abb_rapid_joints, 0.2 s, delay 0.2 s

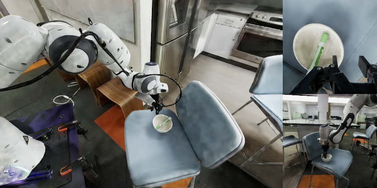R joints 7 62 1 -86 -22 146 8, 668 65 113, 1 -19 -98, -27 94 -18, 45. Camera 349 -415 849, 30 64 -71, 90 -44 -2
MoveAbsJ [6.9,62.2,0.6,-86.2,-21.6,146.4,8.5], vmax, fine, tool0;
g_MoveTo 45.0;

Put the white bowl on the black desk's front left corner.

MoveAbsJ [6.9,62.1,0.4,-86.2,-22.3,146.4,8.9], vmax, fine, tool0;
g_MoveTo 45.2;
